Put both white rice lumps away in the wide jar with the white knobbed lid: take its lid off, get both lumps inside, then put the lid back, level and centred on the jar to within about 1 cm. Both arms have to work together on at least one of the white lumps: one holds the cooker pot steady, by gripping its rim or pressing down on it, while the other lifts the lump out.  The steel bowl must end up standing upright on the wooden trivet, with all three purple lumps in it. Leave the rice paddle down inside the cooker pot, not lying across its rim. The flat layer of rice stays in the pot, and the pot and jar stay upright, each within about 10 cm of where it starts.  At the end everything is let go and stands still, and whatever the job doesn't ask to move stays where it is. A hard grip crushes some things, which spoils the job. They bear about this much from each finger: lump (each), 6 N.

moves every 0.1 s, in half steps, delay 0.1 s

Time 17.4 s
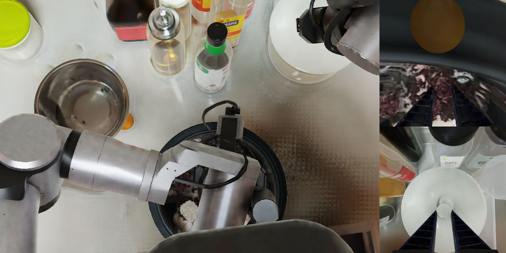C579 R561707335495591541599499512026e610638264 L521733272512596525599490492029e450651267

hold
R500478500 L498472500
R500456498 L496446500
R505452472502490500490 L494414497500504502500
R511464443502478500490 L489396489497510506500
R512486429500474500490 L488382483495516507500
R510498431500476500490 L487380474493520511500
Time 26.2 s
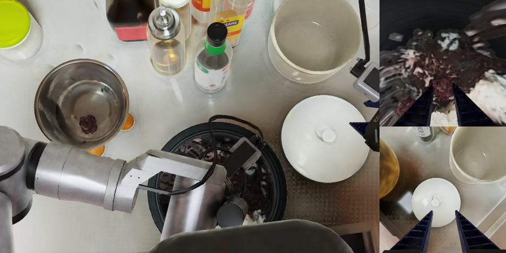C579 R573703293467591526561500579043e623594234 L516733263521596515572495431030e439656263

hold
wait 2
L500500502500500500506
L500500500500500500506
L502500500500500500495
L502500500500500500492
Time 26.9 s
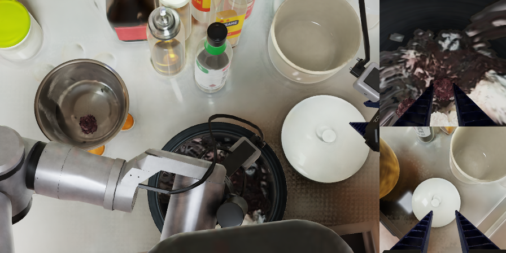C579 R573703293467591526561500579043e623594234 L516733264521596515572495431033e439656263

L502498500500500500495
hold
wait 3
L500476500
L498450502
L499420506
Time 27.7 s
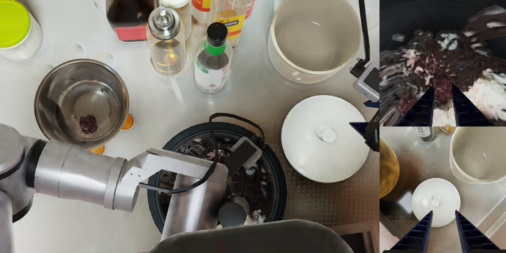C579 R573703293467591526561500579043e623594234 L516730263521597515572495431029e439654264

L497402506
L502388504
L502382502e510446521
L504406502e508452517
L504432504
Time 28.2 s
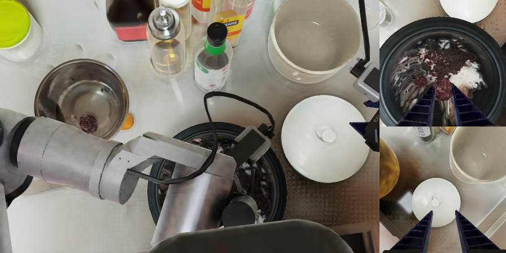C579 R573703293467591526561500579043e623594234 L515705263521597514572495431029e440643269

L500466504
L502488504
hold
hold
L479500510502502500500
L460500518502504498500
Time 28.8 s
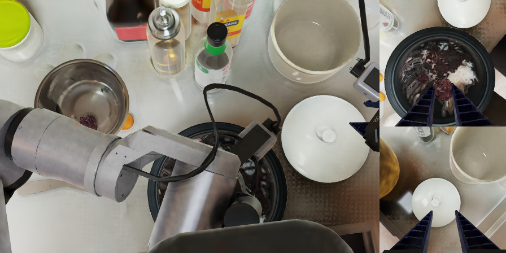C579 R573703293467591526561500579043e623594234 L514698264522596516571495430029e436638268

L426502532502508496500
L401500541505512494500e370482453
L386500547507512495500e359478432
L382500547507514495500
L382502549505512494500
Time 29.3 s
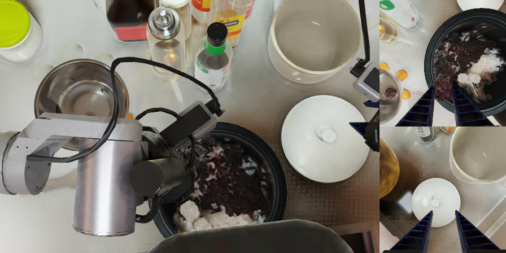C579 R573703293467591526561500579043e623594234 L490698275528594517561497421029e411633257

L381502553505512494500
L388510566507512495500
L393520576507512495500
L417540591507512495500e483524470
L442556602507510495500e510550503
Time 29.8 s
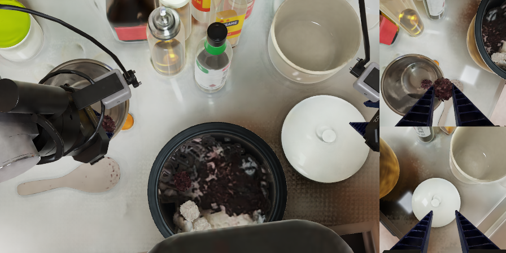C579 R573703293467591526561500579043e623594234 L463701293535592519548500412029e394631239

L469584577503506494500
L478602552
L488606519
L494596503
L496578496
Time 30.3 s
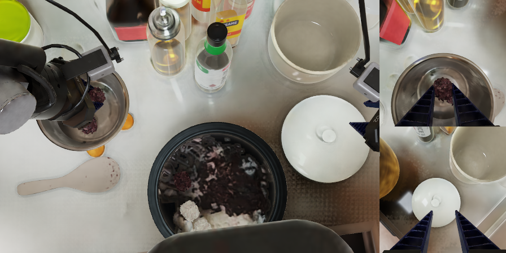C579 R573703293467591526561500579043e623594234 L459722306538591519545500411029e397642241

L497564494
L498532500500500500514e507526495
L498512498500500500514e503516494
L498500500502500500509
hold
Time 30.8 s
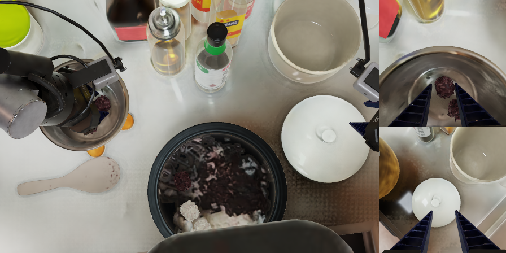C579 R573703293467591526561500579043e623594234 L459731305538591519546500411042e400649240

hold
L496502500
hold
hold
hold
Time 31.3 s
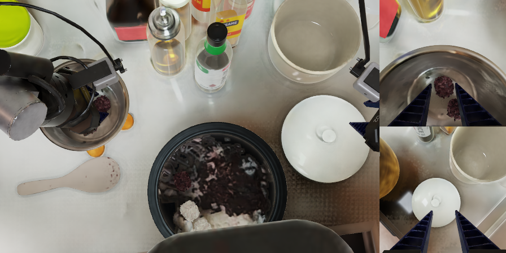C579 R573703293467591526561500579043e623594234 L459732305538591519545500411043e399648240

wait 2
L500474500
L502446500
L508402501
L512376497
L542390471503516512505
L571418440501530526505
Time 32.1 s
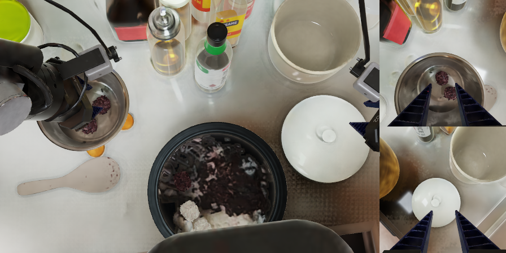C579 R573703293467591526561500579043e623594234 L461710302534592518544502410045e399640244

L594444416501536530500e551494566
L598456415503538530500e572504577
L599462411501538530500
L597462412500538532500
L595478412502542536500
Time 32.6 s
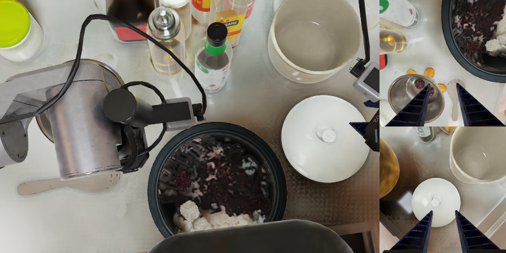C579 R573703293467591526561500579043e623594234 L482700282513599510516508402047e414637259

L593492412501546540500e679456575
L555550440501546542500e654472544
L519600476503544543500
L495600489500530534500
L492574497499520522500
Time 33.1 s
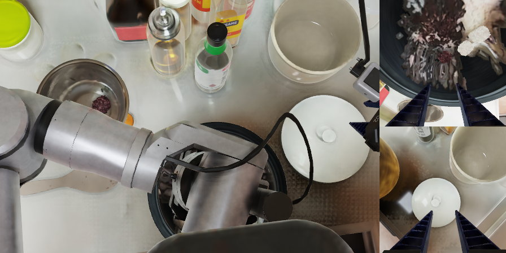C579 R573703293467591526561500579043e623594234 L498712266481597512472506404047e450634272

L494538501499508510500e524492501
L498512498e512480503
L499496506
hold
hold
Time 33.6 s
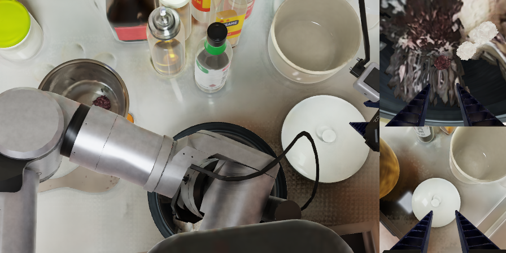C579 R573703293467591526561500579043e623594234 L497717267477597512468505405047e456636272

hold
L500526504
L500554504
L500562500
L500556500e515512496
L500548500e514508498
L498540502
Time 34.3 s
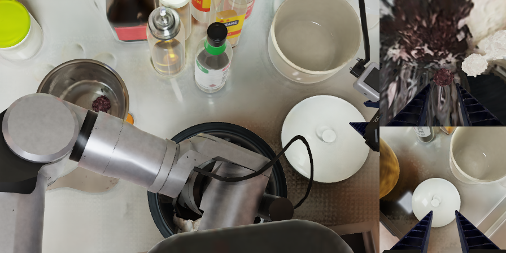C579 R573703293467591526561500579043e623594234 L497729268477597512468505405047e457639271

L502524498500502500484
L502508496500502500484
L502502498500500500490
hold
hold
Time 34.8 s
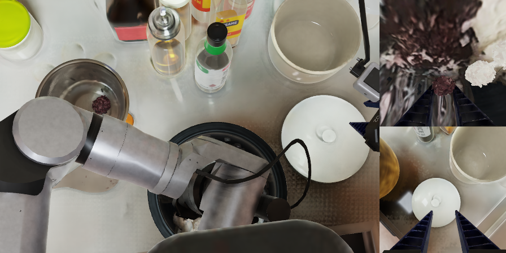C579 R573703293467591526561500579043e623594234 L497733268477596513468505405032e458641270

hold
L502500498500500500506
L502500498500500500506
L502500500500500500495
L502500500500500500492
L500500500500500500495
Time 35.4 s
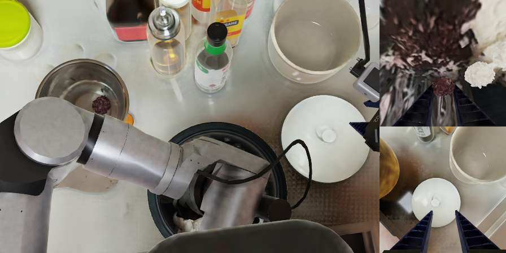C579 R573703293467591526561500579043e623594234 L497733268477596513468505405032e458640270

hold
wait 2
L500470498
L500442496
L504408502
L504388502
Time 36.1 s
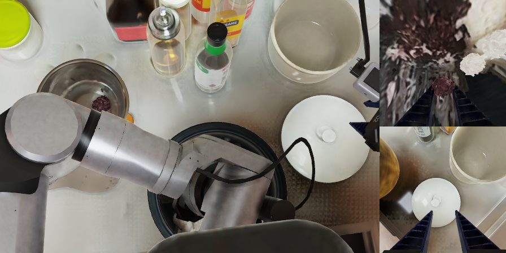C579 R573703293467591526561500579043e623594234 L497725267476596512468504405031e458636271

L509376505
L511372505e504398504
L511396505e506402499
L509422509
L504462504
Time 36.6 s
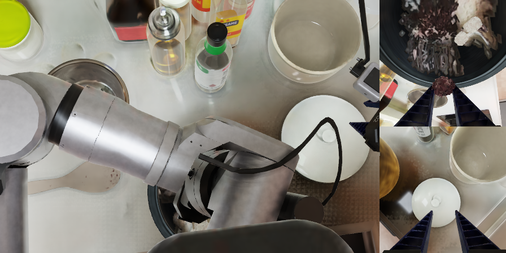C579 R573703293467591526561500579043e623594234 L498697267477597512468504405031e457617273

L502488504
L500498500
hold
L487502511500498498500
L474506519
R477496503498496500505 L446516534497492494500e426484496
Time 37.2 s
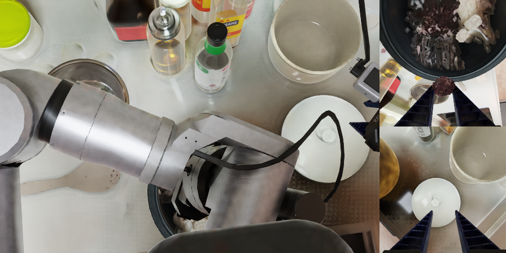C579 R573703293467591526561500579043e623596235 L497694268478597513469505405031e453614272

R457492505496492500505 L424522546495490489500e396486490
R420482509496484502500 L405522560495486489500
R394478508494478501500 L405526560493486487500
R377474498496474502500 L402528561493484487500
R379478484494472501500 L403528559495484489500
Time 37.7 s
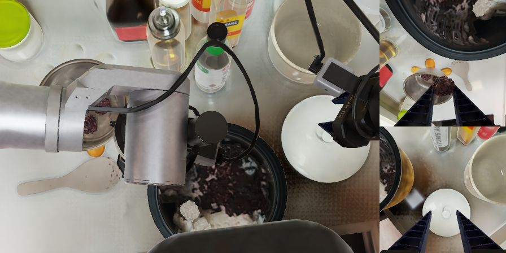C579 R556700293465592516552504586047e626620241 L476699282487599507478504403031e428614267

R386486459492472501500 L400528561495484489500
R393490448492474501500 L402528563493484487500
R401496430492474499500 L404536562494480485500e442534461
R408498423494474499500 L407544560496480485500e455540469
R411500417492472501500e425550558 L433572541497486492500
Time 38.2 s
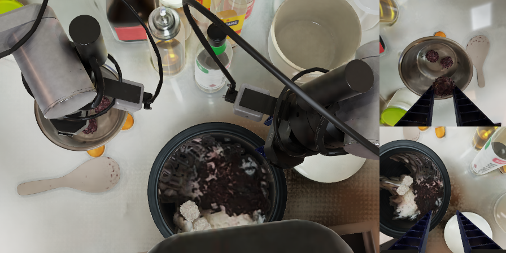C579 R528698280462593501531511594047e612639261 L452707298498600501490501400031e410619258

R411500419492474501500e413546557 L461592524498492498500
R410510421492474499500 L488594503
R414520422492470499500 L494582499
R434556440494482499500 L500566498
R452588458496492500500 L498554496
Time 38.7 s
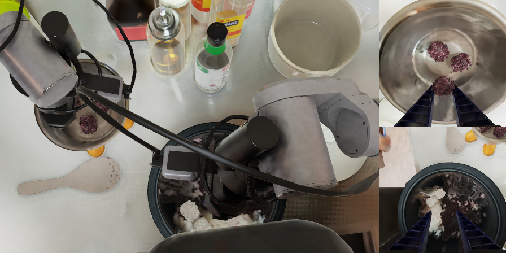C579 R506701261463592486509518598047e591650273 L445727303500600500495500400031e409630257

R479584471 L498528498500500500513
R492566485 L500510498500500500513e500514498
R498534496 L500502500500500500508e500510498
R500512496
hold
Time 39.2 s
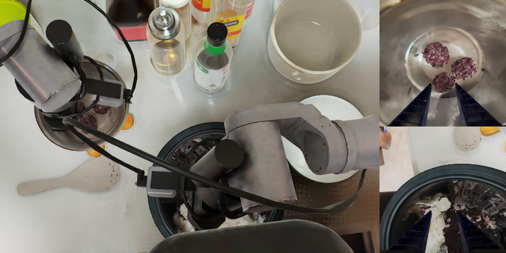C579 R501716256464592484506520598047e586659270 L445732303500600500495500400043e409633257

hold
R501528494 L502474500
R501554488 L500446500
R504562480 L501404506
R504556484 L502380504
R504548486 L503392508
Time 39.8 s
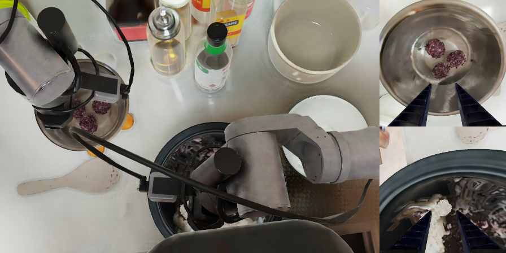C579 R501727254464592484506519598047e587663267 L445715302500600499495499400043e407627256

R501542488 L501420506
R501524492500500500483 L500460502e494492495
R500508496500500498483 L500486504e498506498
R500502500500500500490
hold
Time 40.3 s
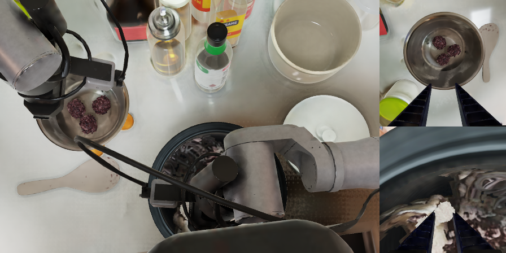C579 R501732253464592484506519598032e587666264 L445705303500600500495500400043e406622255

hold
hold
hold
R501474506
R503448510
R502412516
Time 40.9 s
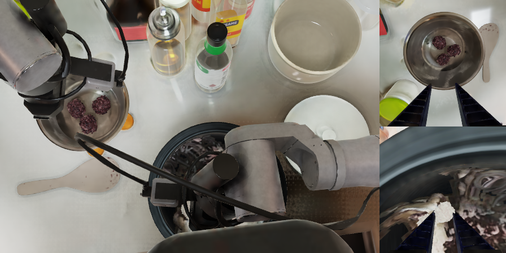C579 R501728254464592484507520598032e588663266 L445706303500600500495500400043e406622255

R510396517
R516384520
R524380517
R520404514
R515428512
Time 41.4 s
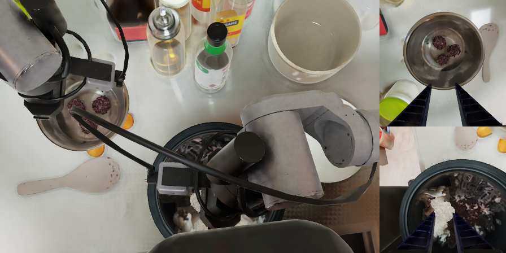C579 R506703256464592483507521598032e589653273 L445706303500600500495500400043e406622255

R507464505
R500488504
hold
hold
R509498511500510498500 L517486488493488493500
R518498522500520498500 L535472476485474486500
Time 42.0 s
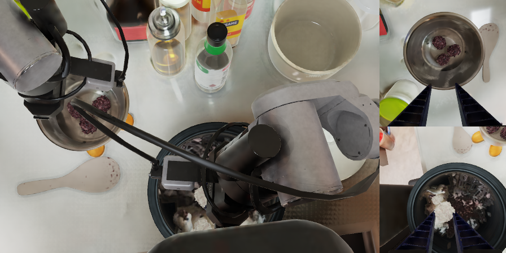C579 R508697258464592485509520598032e593647273 L446705301502600497498497400043e406622255

R538500555502544496500 L562456465478456477500
R553500579503566494500 L582446453471442471500
R568500594503578492500e564462471 L590458450467438468500
R575500601503584492500e556462472 L590472448468436466500
R578500608503586490500 L589496442468436466500
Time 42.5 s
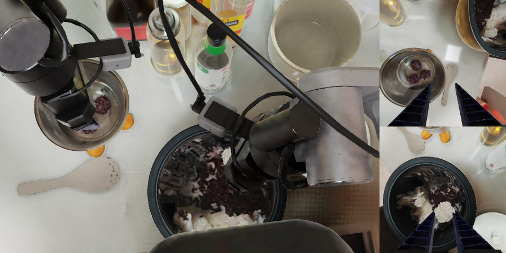C579 R521697276466594505558516580032e603642269 L465695290530594481538470412043e406622255

R576500607501586490500 L591510440467438468500e468548464
R578500608503588492500 L572520448473452475500e473548469
R580500608503588492500 L555518460480466480500
R581500604501586490500 L524510481489482491500
R578498608503586490500 L505502493496496498500
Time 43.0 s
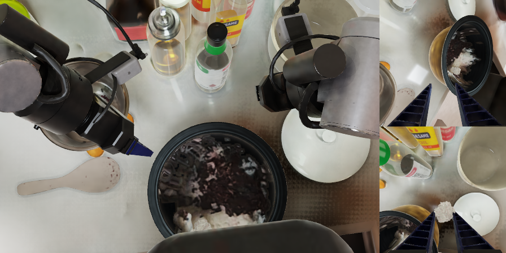C579 R544697306492596528600507505032e606637267 L484698278559578481560441445043e400631248

R577500605503586490500e475476529
R577502603501588490500e466472534
R577504601503588490500
R572512595501588492500
R556546571501562494500
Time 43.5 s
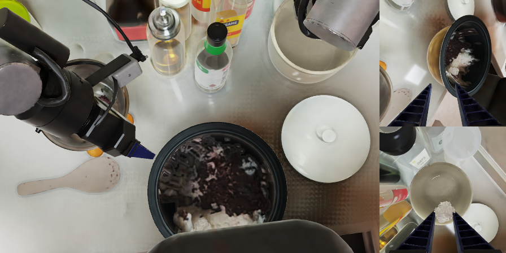C579 R561697330519595526578501437032e599635274 L484698278559578481560441446043e399631248

R540576551500538496500
R522604521498518498500e475530505
R507616505498506498500e482538498
R503612494
R503602494
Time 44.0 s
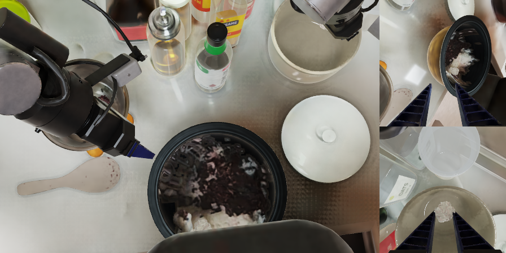C579 R568719340528594521560500420032e590641277 L484698278559578481560441446043e399631247

R504578496
R502560496
R500530500500500500510
R500510498500500500510
R500502500500500500507
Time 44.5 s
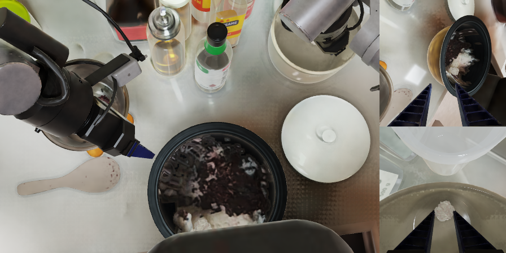C579 R568734339528594520560500420041e586648276 L484698278559578481560441446043e399631248

hold
hold
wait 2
R500478500 L512516497
R500454500 L523532493
R500412504 L528540487
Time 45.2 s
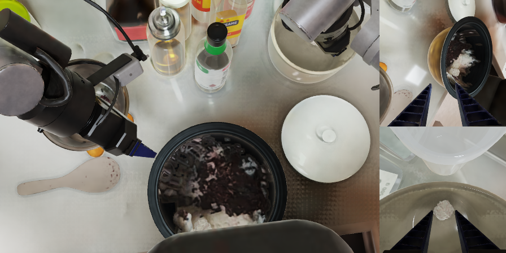C579 R568731339528594520560499420042e587647276 L485700278559578482560442446043e400632248

R498388504 L526538487
R492372499 L523532489
R487374488 L521528488
R469410450495490507505 L513516491500500500492
R454448412486482513505 L505506494498500500492
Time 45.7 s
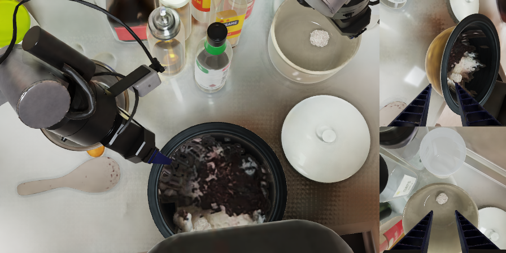C579 R566702334525595519561499421044e594635277 L491707276559578481560442446040e403636250

R450478392483478512500 L502502498498500500484
R448486389485478510500e532478484 L502504498500500500484
R444492387485480510500e528474487 L502502498500500500484
R444492389485478510500 L500502496500500500486
R440494391485478512500 L500502498500500500488
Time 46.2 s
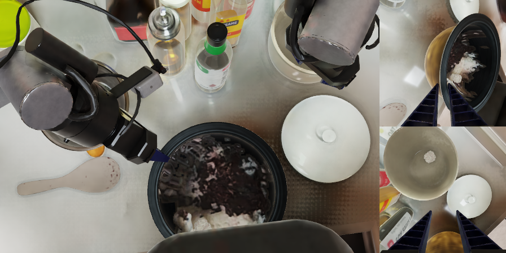C579 R551699305512599507575495434046e600631274 L491707276559578481560441446013e403636250

R438496392485480512500 L500502498500500500491
R432496394485480510500e489488511 L498502500500500500492
R427496397485480510500e478484518 L498502500500500500495
R427498401485478510500 L500502500500500500495
R423500401485478512500
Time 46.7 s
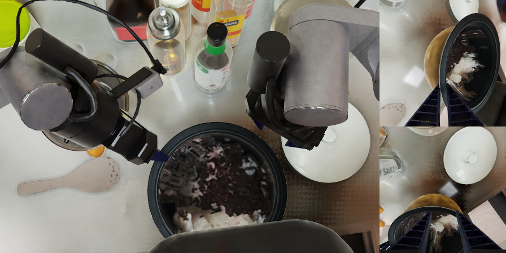C579 R533698278502600493586495449046e596631276 L491707276560578481560441446012e403637250

R421498400485480512500
R421498400485480512500e443506526
R423508401483478512500e439512521
R430520404483476512500
R445556421489484507500
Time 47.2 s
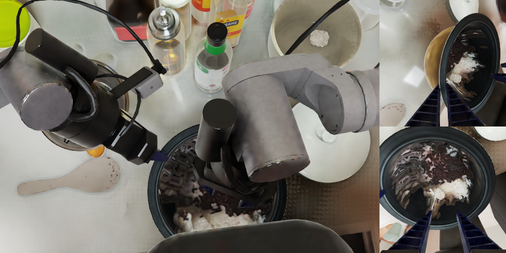C579 R514699255493598479593499464046e585636281 L491707276560578481560441446012e403637250

R461588439496492504500
R484584460
R499568478
R501536494
R500510496
